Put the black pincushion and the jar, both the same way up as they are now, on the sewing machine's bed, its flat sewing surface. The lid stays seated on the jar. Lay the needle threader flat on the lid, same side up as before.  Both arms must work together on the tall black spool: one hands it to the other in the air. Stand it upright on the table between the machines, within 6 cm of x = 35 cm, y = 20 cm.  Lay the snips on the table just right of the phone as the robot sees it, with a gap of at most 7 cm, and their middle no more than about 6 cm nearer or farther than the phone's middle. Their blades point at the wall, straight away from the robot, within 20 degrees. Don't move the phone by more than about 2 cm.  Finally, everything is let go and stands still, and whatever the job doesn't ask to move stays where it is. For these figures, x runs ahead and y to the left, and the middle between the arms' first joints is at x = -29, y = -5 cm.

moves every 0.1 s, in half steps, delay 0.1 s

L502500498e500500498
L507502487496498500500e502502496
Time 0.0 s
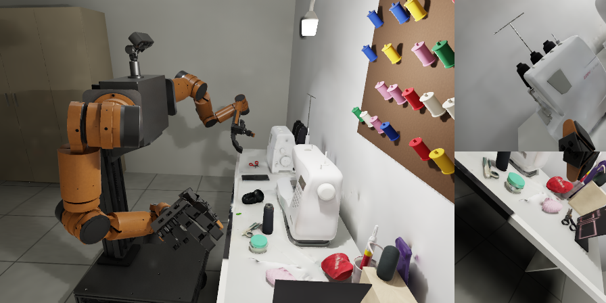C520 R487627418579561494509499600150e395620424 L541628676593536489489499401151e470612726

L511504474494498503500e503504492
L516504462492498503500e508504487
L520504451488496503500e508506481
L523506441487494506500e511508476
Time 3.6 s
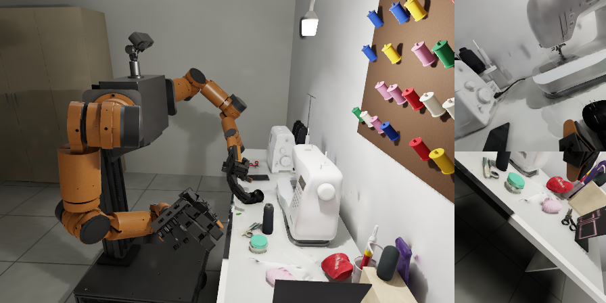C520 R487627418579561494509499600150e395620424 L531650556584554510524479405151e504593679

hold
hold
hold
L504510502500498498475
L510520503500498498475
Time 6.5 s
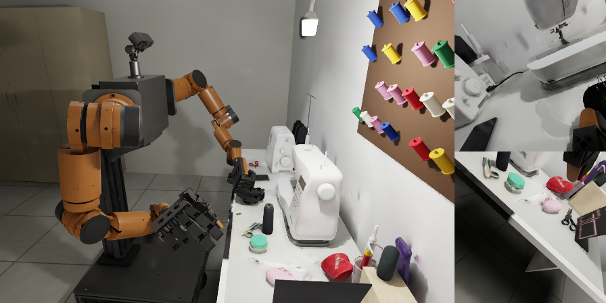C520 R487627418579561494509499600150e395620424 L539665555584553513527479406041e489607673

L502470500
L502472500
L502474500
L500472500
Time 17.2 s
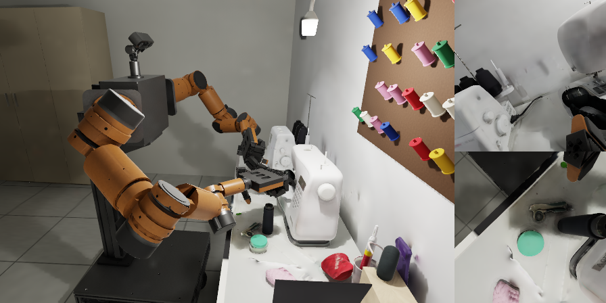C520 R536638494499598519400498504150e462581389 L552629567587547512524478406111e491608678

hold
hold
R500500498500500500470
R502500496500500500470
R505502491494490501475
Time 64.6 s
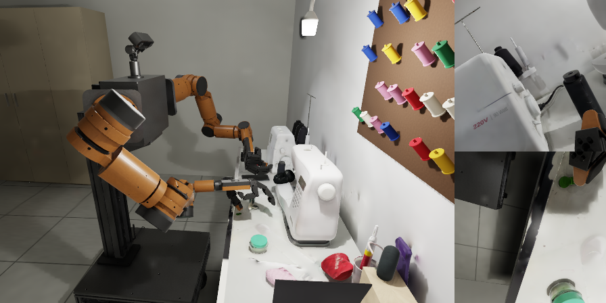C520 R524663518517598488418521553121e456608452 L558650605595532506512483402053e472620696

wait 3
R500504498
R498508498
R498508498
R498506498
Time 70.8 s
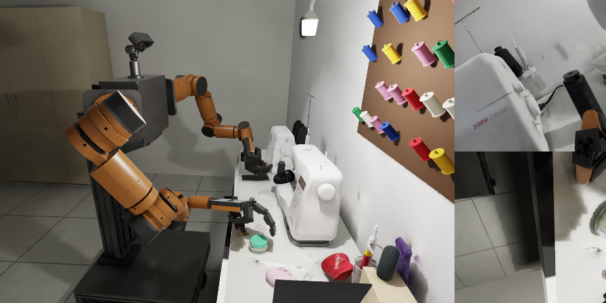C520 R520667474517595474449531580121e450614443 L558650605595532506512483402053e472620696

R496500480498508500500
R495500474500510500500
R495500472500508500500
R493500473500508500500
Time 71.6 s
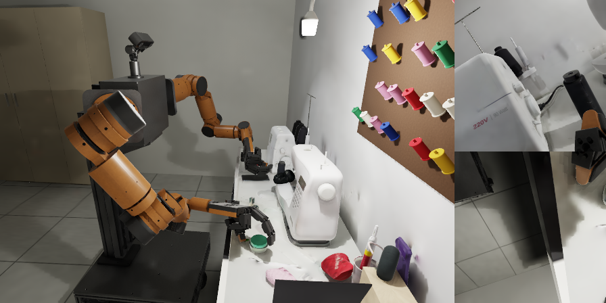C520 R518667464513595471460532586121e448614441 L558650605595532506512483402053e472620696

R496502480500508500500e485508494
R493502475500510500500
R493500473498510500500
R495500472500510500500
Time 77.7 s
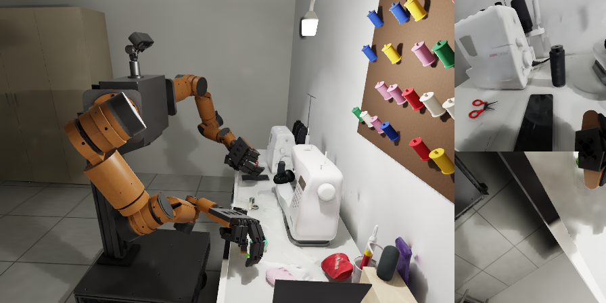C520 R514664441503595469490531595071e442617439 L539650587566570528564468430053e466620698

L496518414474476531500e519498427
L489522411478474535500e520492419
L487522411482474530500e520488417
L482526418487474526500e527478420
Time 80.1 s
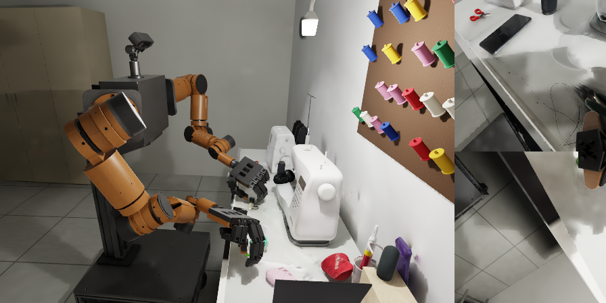C520 R514664441503595469490531595071e442617439 L533669550514595528598491481053e450614647

L500510500
L502506500500498498494
L502506500500498498494
L502510502502498500486
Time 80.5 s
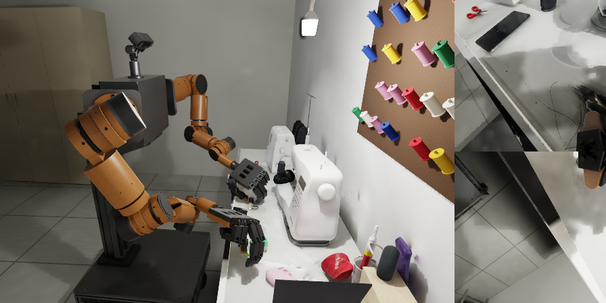C520 R514664441503595469490531595071e442617439 L533670550514595527598491481046e450614647

L502512502502498500486
L502506500500498498494
L500504500500498500495
L500502500500498500492
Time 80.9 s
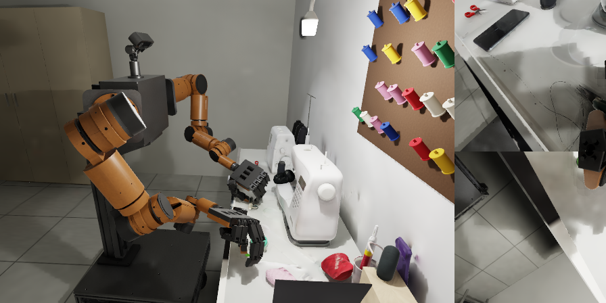C520 R514664441503595469490531595071e442617439 L533672551514595528598491481027e450614646

L500500500500498498494
hold
hold
hold
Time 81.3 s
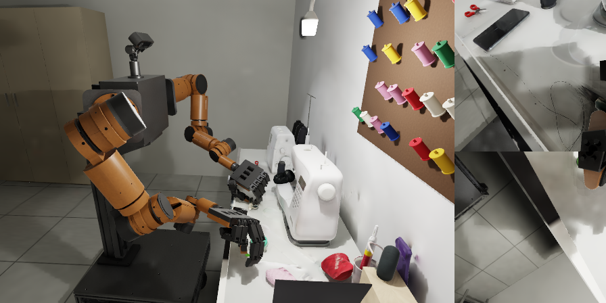C520 R514664441503595469490531595071e442617439 L534672551514595528598491481020e450614646

hold
hold
L500500500502498500491
L500500500502498500491
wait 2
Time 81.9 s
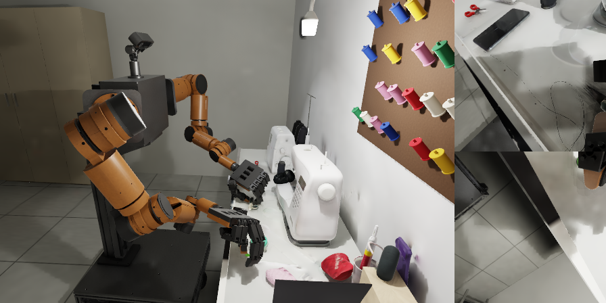C520 R514664441503595469490531595071e442617439 L534672551514595528598491481010e450614646

hold
hold
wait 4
L500488500
L500476500
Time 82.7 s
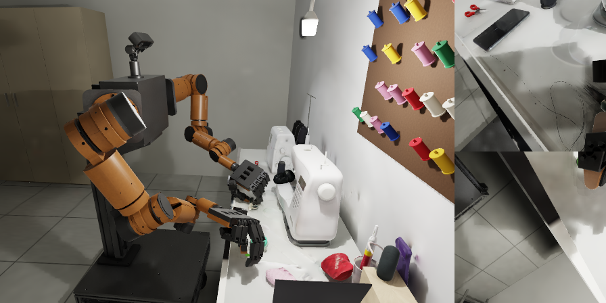C520 R514664441503595469490531595071e442617439 L533672551514595528598492481010e450614646

L500472498
L500484498
L500484498
L500476500
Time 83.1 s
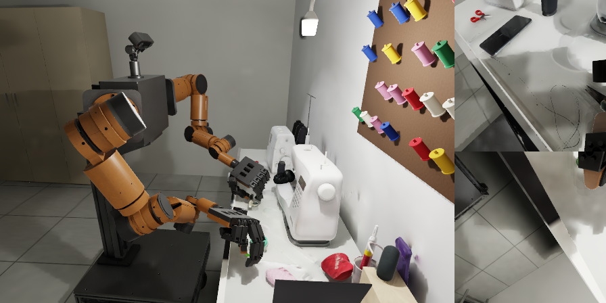C520 R514664441503595469490531595071e442617439 L533667551514595529598491482010e450614647

L500480500
L500492500
Le490500497
Le490500497
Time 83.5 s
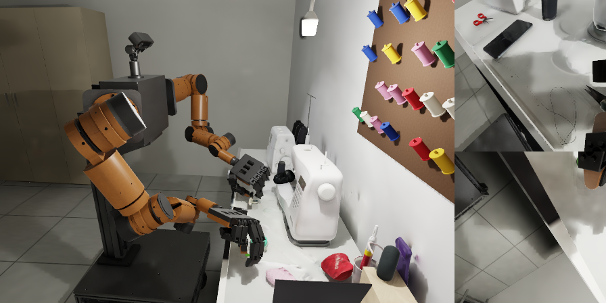C520 R514664441503595469490531595071e442617439 L534664551514595529598491481010e451614647

hold
hold
hold
hold
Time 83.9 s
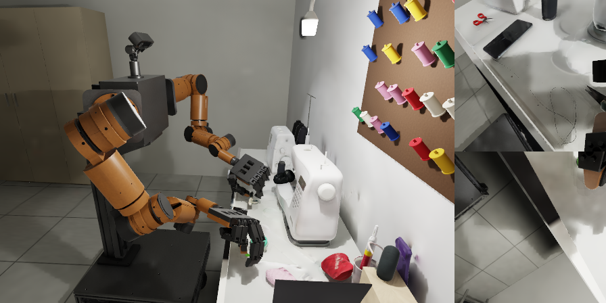C520 R514664441503595469490531595071e442617439 L533664551514595529598491482010e450614647

hold
Le502502504
L502500502e505502505
L507498507502502498500e507504509
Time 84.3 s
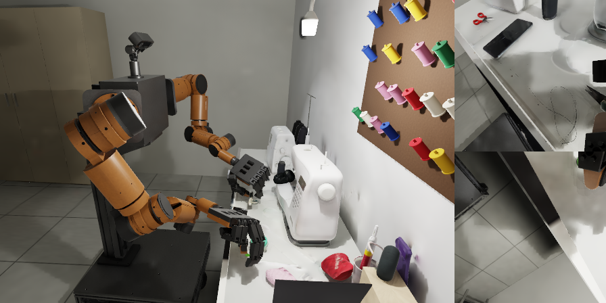C520 R514664441503595469490531595071e442617439 L533665551514595529598492482010e450615647

L507500511504504500500e512506515
L508502513504504500500e518506518
L510500513504506500500e522508519
L512498517506508499500e525508523
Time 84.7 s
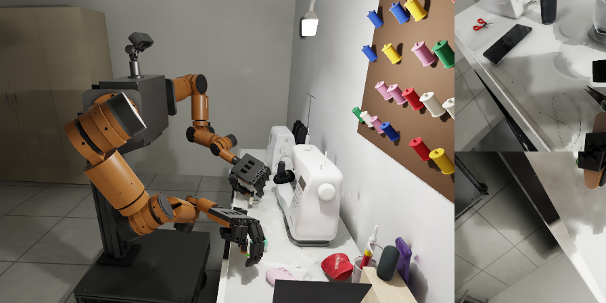C520 R514664441503595469490531595071e442617439 L535664553516594531597491478010e453616650

L510500519506508501500e529508527
L510498519508510499500e532506528
L511496521508512499500e534506532
L511496521508512499500e537504536
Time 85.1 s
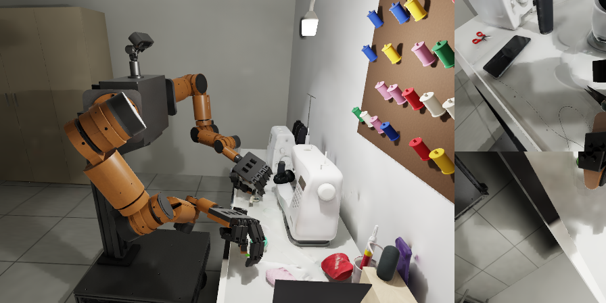C520 R514664441503595469490531595071e442617439 L537664557519592535595492471010e459617656

L509494521508514499500e539502538
L507492523508518499500e541502539
L505492524508520499500e541500539
L505490522508520499500e541496539
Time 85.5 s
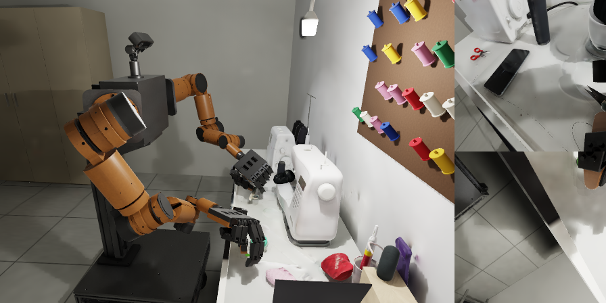C520 R514664441503595469490531595071e442617439 L539662562524589538591493458010e467618664

L503488522508522499500e543494541
L501486522508522497500e543492541
L501484522506524497500e541490541
L498482520506524497500e539488542
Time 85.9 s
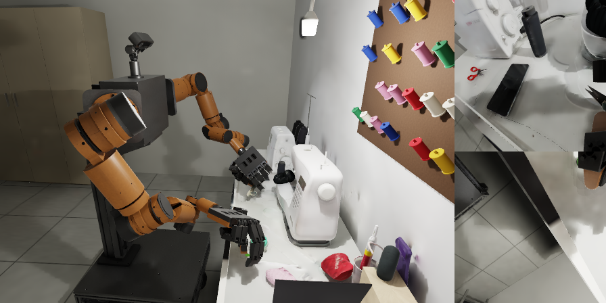C520 R514664441503595469490531595071e442617439 L540659566533587538582493443010e476616672

L496482521504522498500e539484540
L496478521504524498500e537484540
L494478519504524498500e535482536
L494476519502522496500e533482536
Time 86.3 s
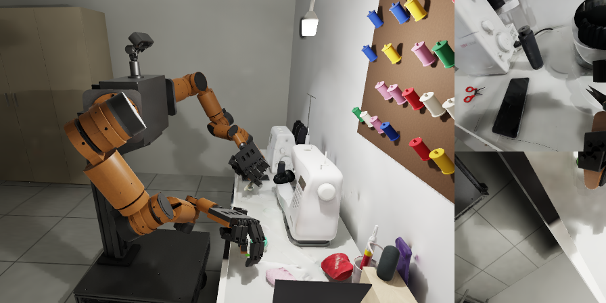C520 R514664441503595469490531595071e442617439 L539654570542585533570493429010e484613680

L492478519500520498500e528482535
L494480517500520498500e526482529
L494482515502518498500e523482525
L493484513500514498500e521484522
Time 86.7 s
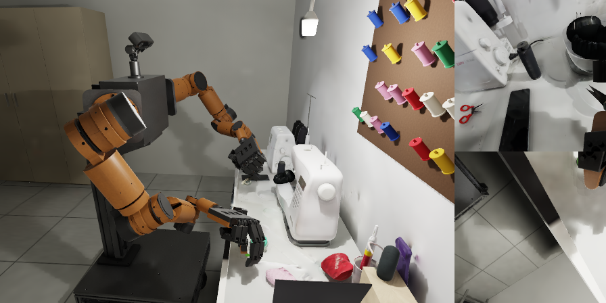C520 R514664441503595469490531595071e442617439 L538648573549583525557490419010e489610687

L495484511500512498500e517486520
L493488511500510500500e514488516
L495492509500506500500e510492513
L495498507e505494507
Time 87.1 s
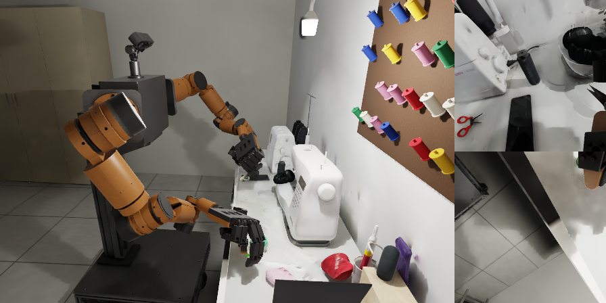C520 R514664441503595469490531595071e442617439 L538644575553583519550488414010e493607690

L497502504e502498502
L498504502
L496504502
L496504502
L496504502
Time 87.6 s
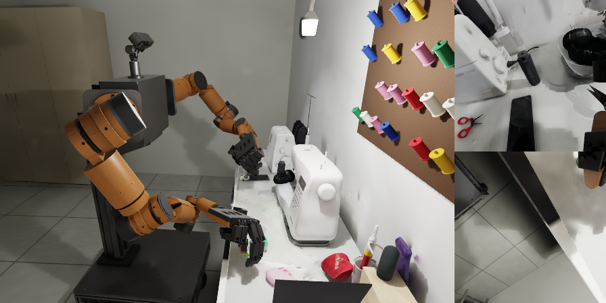C520 R514664441503595469490531595071e442617439 L537644575553583519550488414010e493607691

L498504502
hold
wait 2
L500504504502504500500e502498500
L501516510508512497500e508492501
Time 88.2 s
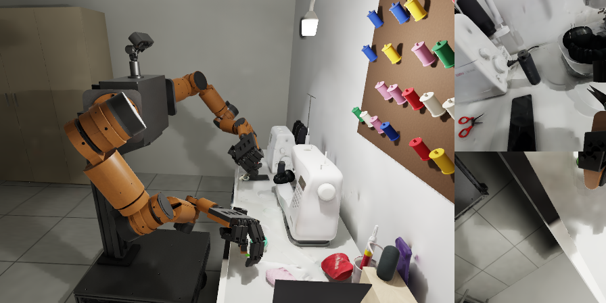C520 R514664441503595469490531595071e442617439 L537644575553583519549489413010e493606691

L504530520513518494500e516486500
L506538530518526496500e520480500
L506538536518532496500e526476499
L507532537513534494500e527472503
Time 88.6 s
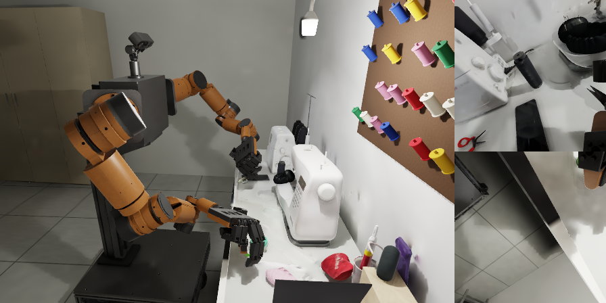C520 R514664441503595469490531595071e442617439 L538651581559578518532497405010e497603691

L509524537509536495500e527470503
L510514535506534497500e528468501
L510502531500530498500e524472501
L509494527498526496500e518476502
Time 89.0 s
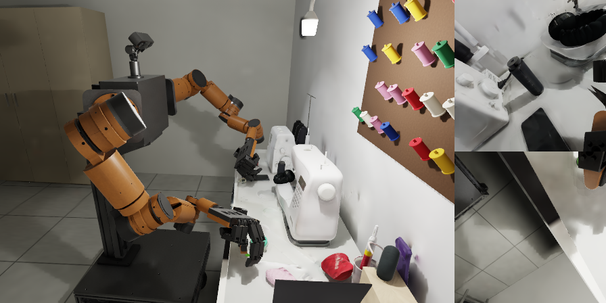C520 R514664441503595469490531595071e442617439 L539656588566575505506502400010e502597691

L506492519498518498500e514480500
L505494509498510500500e510488499
L502498504e504496500
hold
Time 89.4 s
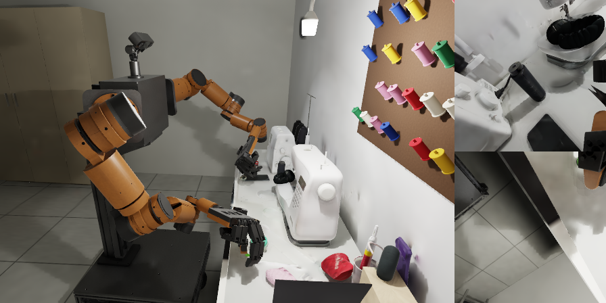C520 R514664441503595469490531595071e442617439 L540654592567574496494500400010e505593692

hold
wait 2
L506510499
L510522499
L510526497
